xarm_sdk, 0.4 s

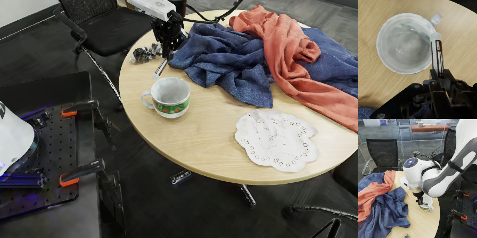R 453 155 171, -15 -8 -99, -49 87 1, 15. Camera 322 -432 606, 16 61 -78, 96 -29 -2
arm.set_servo_cartesian([452.7, 154.9, 170.5, 179.6, -9.8, -150.3])
arm.set_gripper_position(141)

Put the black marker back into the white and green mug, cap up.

arm.set_servo_cartesian([447.0, 118.3, 183.0, 179.8, -1.0, -149.3])
arm.set_gripper_position(0)
